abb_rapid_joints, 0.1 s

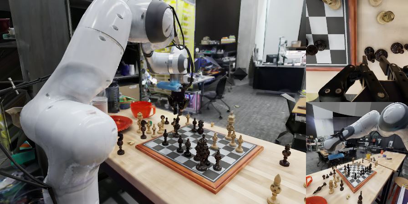R joints 10 31 14 -91 -9 121 27, 638 250 79, -2 -1 -100, 0 100 -1, 28. Camera -104 -389 395, 64 72 -25, 75 -67 -1
MoveAbsJ [9.9,30.8,14.1,-91.1,-8.6,120.7,27.0], vmax, fine, tool0;
g_MoveTo 28.1;

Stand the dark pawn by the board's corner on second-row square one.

MoveAbsJ [10.0,31.5,14.0,-91.5,-8.9,122.9,27.2], vmax, fine, tool0;
g_MoveTo 28.7;
